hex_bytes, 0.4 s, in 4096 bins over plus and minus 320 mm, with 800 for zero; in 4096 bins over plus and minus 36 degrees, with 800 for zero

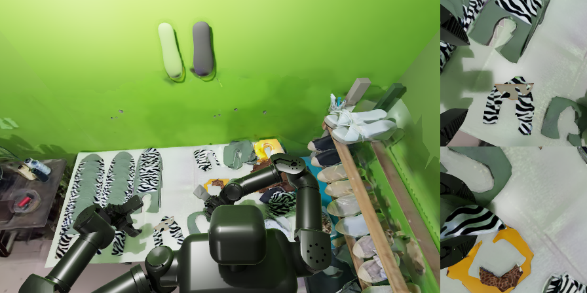R -47 1194 386, -17 95 24, 62 -9 78, 51. L -388 1121 298, 23 97 13, 52 0 -85, 94. Camera 1233, -1 84 54, 100 1 0

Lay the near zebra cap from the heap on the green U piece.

83C6C28008326F59E89FD800800800800800800000
